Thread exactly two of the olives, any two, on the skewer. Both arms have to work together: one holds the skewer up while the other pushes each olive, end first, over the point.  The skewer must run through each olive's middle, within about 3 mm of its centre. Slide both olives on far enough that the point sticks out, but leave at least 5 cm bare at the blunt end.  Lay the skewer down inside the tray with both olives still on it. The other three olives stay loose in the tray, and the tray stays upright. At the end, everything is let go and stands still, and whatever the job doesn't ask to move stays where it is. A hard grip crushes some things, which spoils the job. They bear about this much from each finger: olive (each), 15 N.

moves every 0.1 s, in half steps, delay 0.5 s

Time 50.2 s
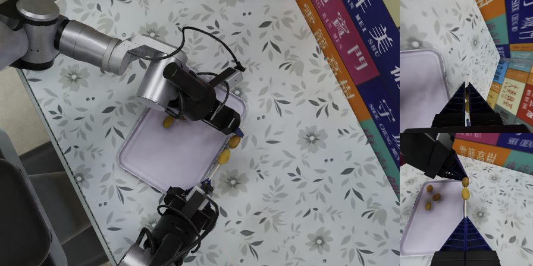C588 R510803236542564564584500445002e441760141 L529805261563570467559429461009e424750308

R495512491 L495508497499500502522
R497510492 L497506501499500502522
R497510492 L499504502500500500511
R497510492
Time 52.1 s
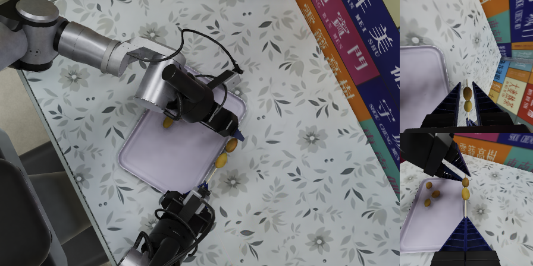C588 R508805234542564564584500445002e439759139 L528807260563570466559429462030e423751308

L499500502499500502494
L502500501499500502494
L504498502500500500494
L503498499500500500494
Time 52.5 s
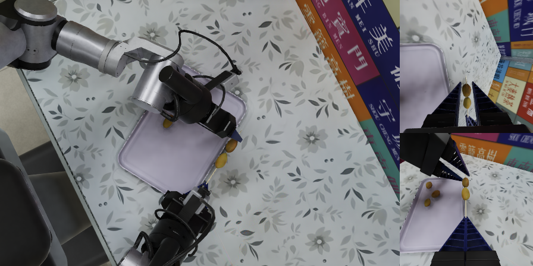C588 R508806234542564564584500445002e439759139 L527805260562570466559429461027e422751308

L500498500500500500494
L500498500500500500494
hold
hold
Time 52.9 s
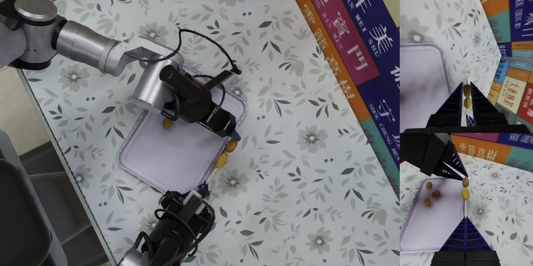C588 R508806234542564564584500445002e439759139 L527806260562571466559429462018e422751308

hold
hold
hold
hold
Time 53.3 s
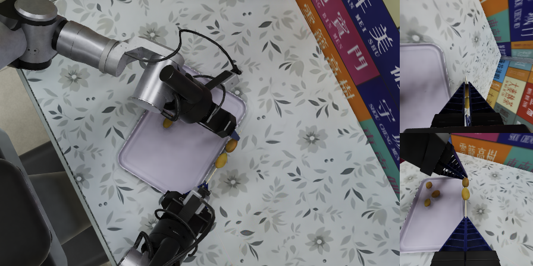C588 R508806234542564564584500445002e439759139 L527805260562571466559429462010e423751308

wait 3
L501502498
L502502496
L503502499500500500513
L503502504500500500513
L494486513500500500515
L484470521500500500509
L475460535507504503509
L469460543515510509505
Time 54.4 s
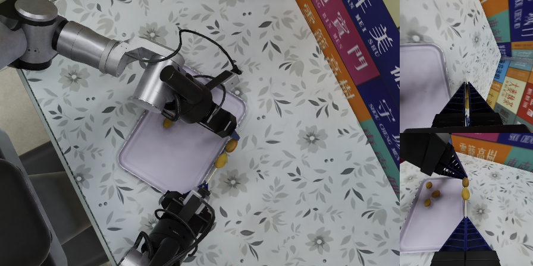C588 R508805234542564564584500445002e439759139 L527805260562571466559429462011e423751308

L484468530513508506500
R491502515502502505499 L484474534513508506500
R483506532506504511499 L474480552516510512500
R485504528505504509499 L487480542513506506500
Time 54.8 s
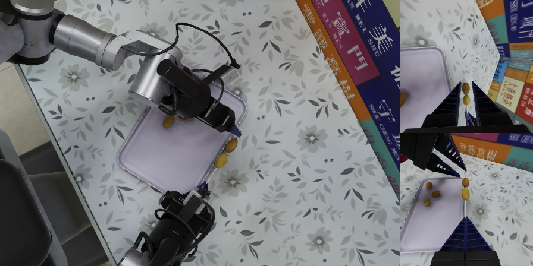C588 R508805234542564564584500445002e439759139 L525802264561572467560431460030e422749311

R481510535507506512499 L493488530509504504500
R471518553511508518499 L485496533510506507500
R477514540507506512499 L492496527507504503500
R482526534507506512499 L498500510
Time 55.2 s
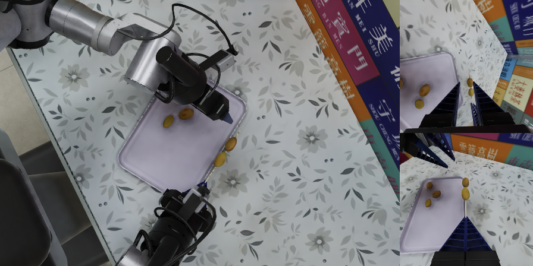C588 R507806235541565564583503445002e439760141 L519796272554579471562440450033e422743318

R480538537512508517499
R479538535510506516499e507506512
R488534521505504509499e515502501
R495532511
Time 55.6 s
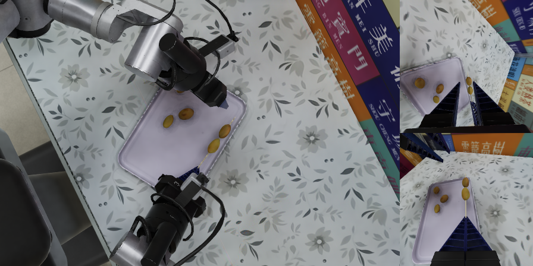C588 R503808244538565566580514441002e437763147 L517793280550583475562446443033e423738321

R497528505
R497522505
R497516505
R498514504e517498492
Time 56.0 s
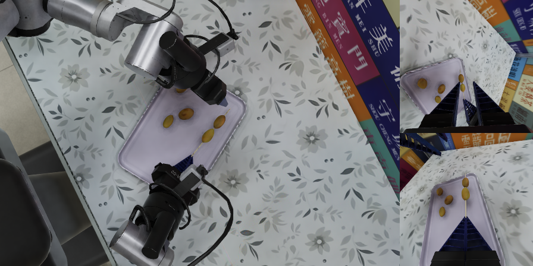C588 R499815250535564569575526439002e436765151 L517793280550583476562446442033e422738322

R501510503e519498491
R501510503
R501510503
R499510502
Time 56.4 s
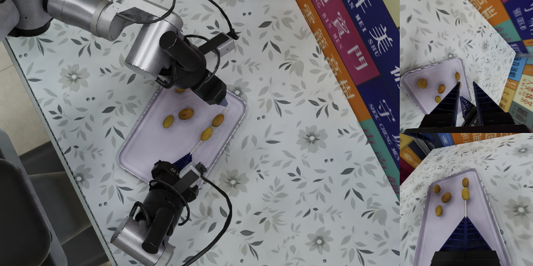C588 R498821251534564569575526439002e437765151 L517794280550583476562447442033e422738322

R499508502
R499506502
R498504499e511498496
Re511498496
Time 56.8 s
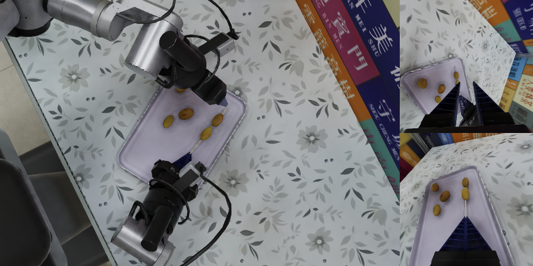C588 R498823251534564569575526439002e439765150 L517794280550583476562446442033e422738322

hold
hold
hold
R500502500499500502516
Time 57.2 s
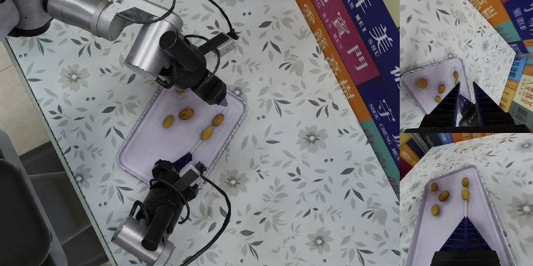C588 R498824252535563569575526439002e439765150 L517793280550583476562446442033e422738322

R500502500499500502516
R501498503500500500511
hold
hold
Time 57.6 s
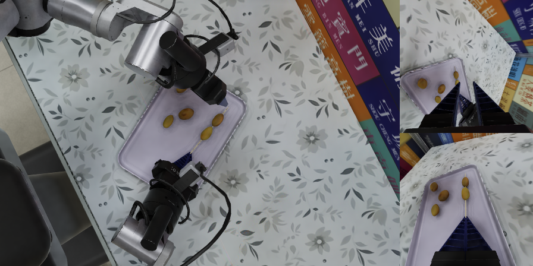C588 R498824251535563569575526439002e440765150 L517793280550583476562446442033e422738322

hold
hold
R503476499
R506454496
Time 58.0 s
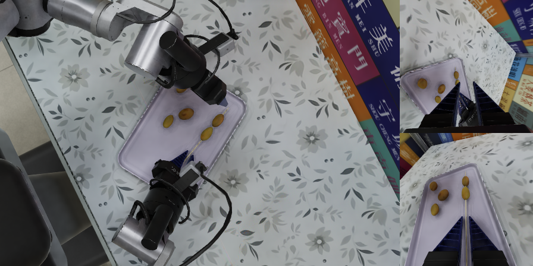C588 R498825251534564569575526439017e440765150 L517793280550583476562446442033e422738322

R528432482501500498506
R545420470501500498506
R555428468502500496511
R551446471501500498508
R531474481
R513490495
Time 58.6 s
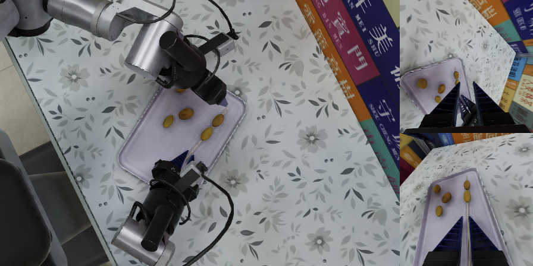C588 R499819251533564569575527439018e442764149 L517793280550583476562446442033e422738322

hold
hold
hold
hold
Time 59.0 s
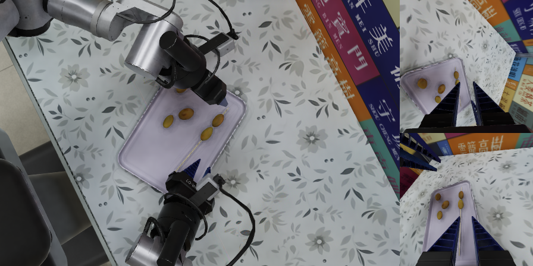C588 R507807245533564569575527439029e449761143 L517793280550583476562446442033e422738322

hold
hold
hold
hold
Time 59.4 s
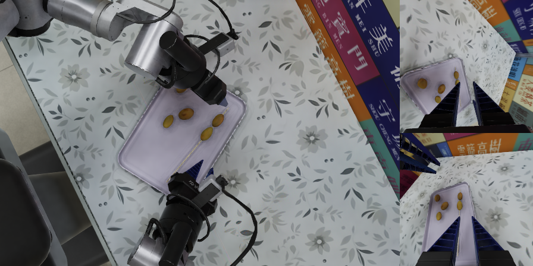C588 R509806245534564569575526439029e450761143 L517793280550583476562446442033e422738322

hold
hold
hold
hold
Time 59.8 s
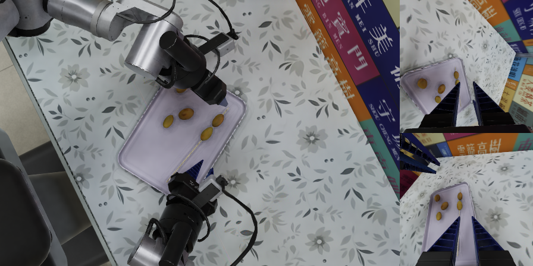C588 R509806245534564569575526439029e450761143 L517793280550583476562446442033e422738322

done
